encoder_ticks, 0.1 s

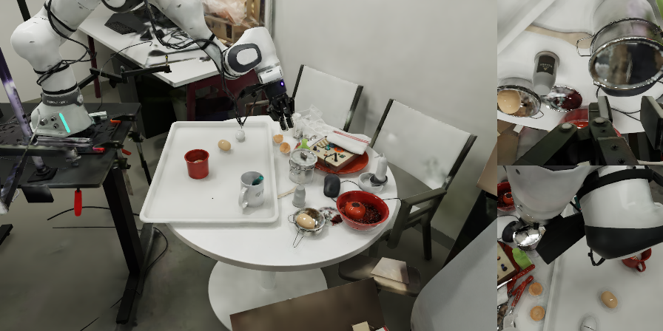R joints 0 51 -7 -81 -32 151 67, 803 -110 209, 33 -35 -88, 70 71 -2, 28. Camera 644 -1200 828, 2 81 -59, 100 -2 0
2053,2634,1965,1122,1687,3768,2812,28

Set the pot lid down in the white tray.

2059,2730,1952,1262,1701,3729,2828,28
